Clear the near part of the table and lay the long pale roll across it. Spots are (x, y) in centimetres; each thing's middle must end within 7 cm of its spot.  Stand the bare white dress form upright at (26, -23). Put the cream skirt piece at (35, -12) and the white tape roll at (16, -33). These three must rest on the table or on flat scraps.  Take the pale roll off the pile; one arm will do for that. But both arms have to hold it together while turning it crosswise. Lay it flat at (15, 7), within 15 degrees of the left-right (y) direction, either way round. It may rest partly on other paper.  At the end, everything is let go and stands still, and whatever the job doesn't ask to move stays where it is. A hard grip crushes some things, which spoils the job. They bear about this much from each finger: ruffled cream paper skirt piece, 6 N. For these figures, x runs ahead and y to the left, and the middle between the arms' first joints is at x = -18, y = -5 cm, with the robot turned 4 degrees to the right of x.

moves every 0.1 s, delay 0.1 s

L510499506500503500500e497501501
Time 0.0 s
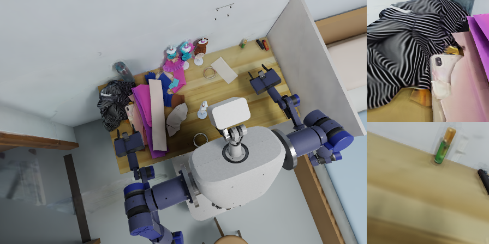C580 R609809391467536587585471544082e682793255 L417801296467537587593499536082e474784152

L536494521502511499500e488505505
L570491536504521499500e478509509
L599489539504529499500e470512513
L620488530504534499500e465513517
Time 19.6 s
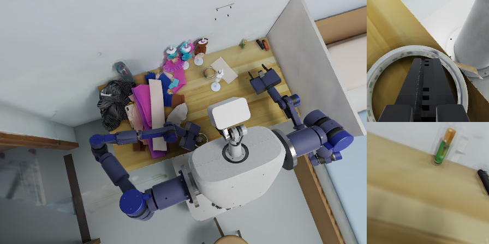C580 R609809391467536587585471544082e682793255 L528825278564574479469501405005e400752267

L496509490500500500521
L496509490
L496509491
L497507494
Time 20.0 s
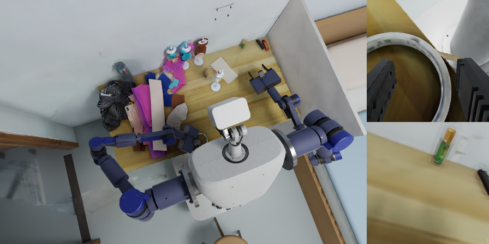C580 R609809391467536587585471544082e682793255 L526829274563575479469500405031e398754264

L498508494
L499511494
L499508496
L500507498
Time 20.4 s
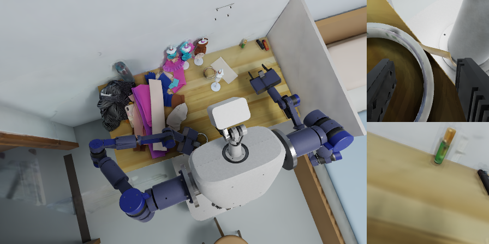C580 R609809391467536587585471544082e682793255 L525833271563574479469500405031e398756262

L500509500
L500507500
L500504500
L500502500500500501493
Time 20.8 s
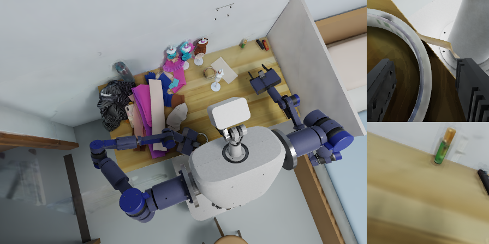C580 R609809391467536587585471544082e682793255 L525836272563575479469500405031e398757261

L501501500500500501493
L501500500500500500486
L500499500500500499486
L500500500500500500488
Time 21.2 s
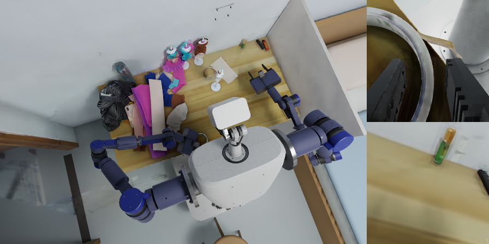C580 R609809391467536587585471544082e682793255 L525836272563575480469500405018e398757262

L500500500500500500490
L500500500500500500492
L500500500500500500495
L500500500500500500495
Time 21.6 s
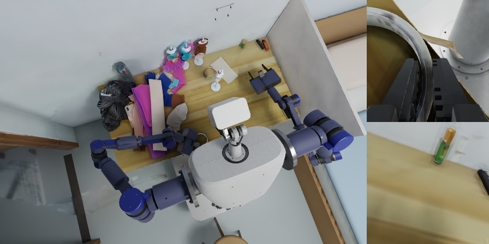C580 R609809391467536587585471544082e682793255 L525836272563575480469500405007e398757262

L500500500500500500495
hold
L500492502
L500484504
L506474514
L512468522
L509480514
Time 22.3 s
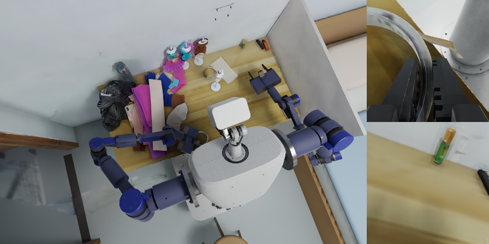C580 R609809391467536587585471544082e682793255 L526828275563575479469500405007e399754265

L502495504
hold
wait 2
L504500505500498500494
L508501509500496500494
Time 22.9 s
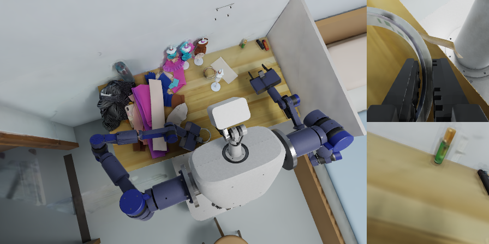C580 R609809391467536587585471544082e682793255 L528825278563575480470500405007e401752268

L509501510500496500494
L509500510500496500494
L509500511501496500494
L510500511501496500494
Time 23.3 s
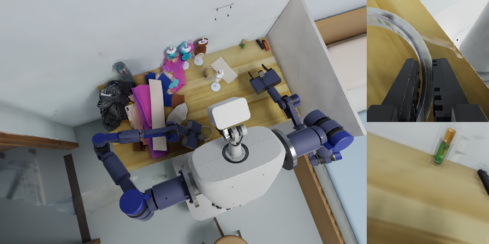C580 R609809391467536587585471544082e682793255 L532825283564575484476500403007e403753269

L510500510500496500494
L508500509500497500494
L508500509500496500494
L509499510500496499494
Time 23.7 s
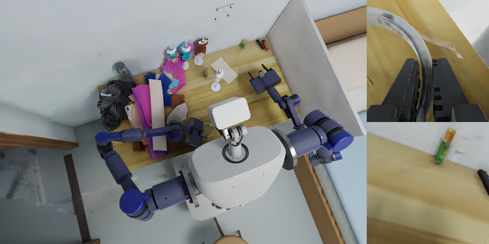C580 R609809391467536587585471544082e682793255 L535826287564575488482500402006e406754271

L509500510500496499494
L509500511500496500494
L509500510500496500494
L510500510500496500494
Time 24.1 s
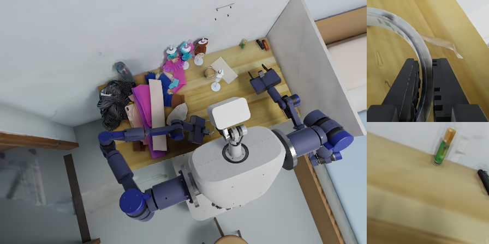C580 R609809391467536587585471544082e682793255 L539826292566575492488500401006e408756272

L510500510500496500494
L508500509500496500494
L508500509500497500494
L509500510500496500494
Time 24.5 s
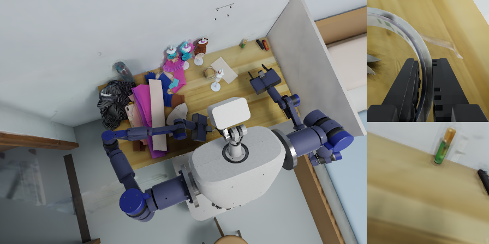C580 R609809391467536587585471544082e682793255 L543826296566575496494500400006e412757273

L509500510501496500494
L509500510501496500494
L509500510500496500494
L510500510500496500494
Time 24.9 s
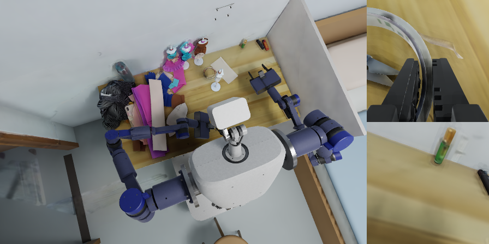C580 R609809391467536587585471544082e682793255 L546826301566575501501500400006e415759274

L510500511500496500494
L508500509500497500494
L508500509500496500494
L509500510500496499494
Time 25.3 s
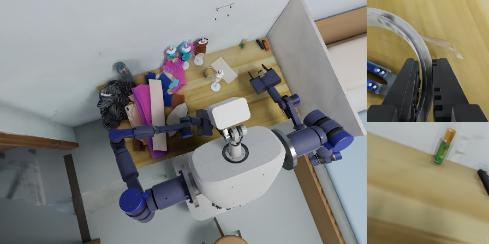C580 R609809391467536587585471544082e682793255 L550826306566575505507500400006e419761275

L509500509500496499494
L509500510500496500494
L510500510500496500494
L509500510500496500494
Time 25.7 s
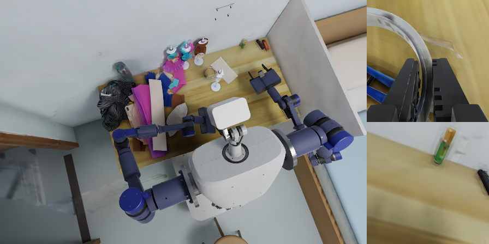C580 R609809391467536587585471544082e682793255 L554826310566575509513500401006e423763276

L509500510500496500494
L508500509500496500494
L508500508500497500494
L509500510500496500494
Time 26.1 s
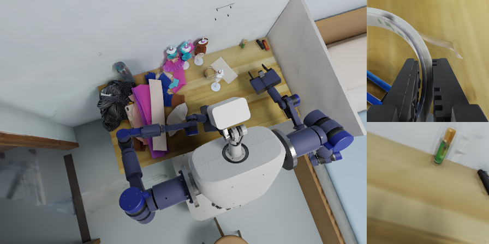C580 R609809391467536587585471544082e682793255 L557826315565575513520500402006e427765277

L510500511500496500494
L510500510500496500494
L509500510500496500494
L509500510500496500494
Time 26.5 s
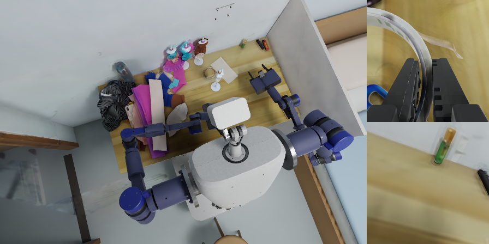C580 R609809391467536587585471544082e682793255 L561826319564575517526500403006e432766277

L509500510500496500494
L508500508500496500494
L508500509500496500494
L509500510501496500494
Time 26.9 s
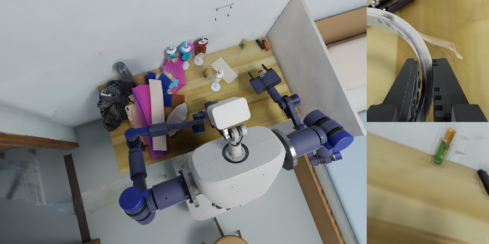C580 R609809391467536587585471544082e682793255 L565826324563575521532500405006e437768278

L510500510501496500494
L510500510500496500494
L509500510500496500494
L509500510500496500494
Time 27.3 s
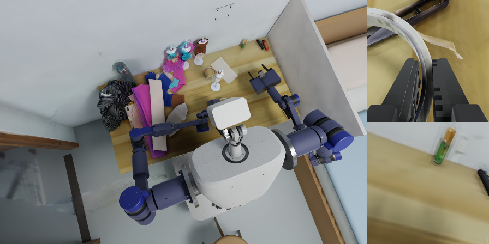C580 R609809391467536587585471544082e682793255 L569826329561575526538501408006e442769278

L510500510500496500494
L508500508500497500494
L508500508500497500494
L509500510500496500494
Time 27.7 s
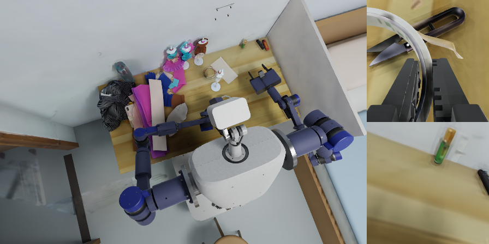C580 R609809391467536587585471544082e682793255 L572826333559575529543501410006e447770279

L510500510500496499494
L509500510500496499494
L509500510500496500494
L510500510500496500494
